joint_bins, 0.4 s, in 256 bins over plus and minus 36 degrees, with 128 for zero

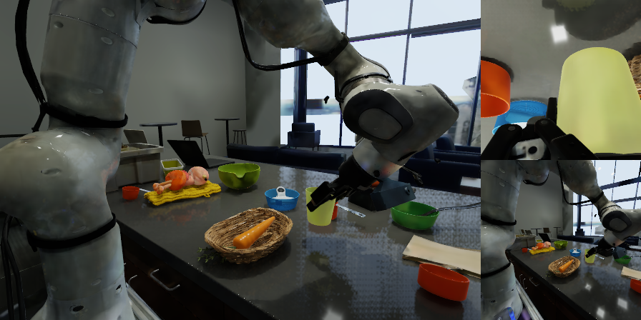R joints -36 17 -2 -116 38 105 -133, 477 -185 95, 9 66 -74, -97 22 9, 70. Camera -112 -447 342, 73 65 -20, 66 -75 -2

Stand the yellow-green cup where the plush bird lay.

122 130 130 126 141 130 111 88
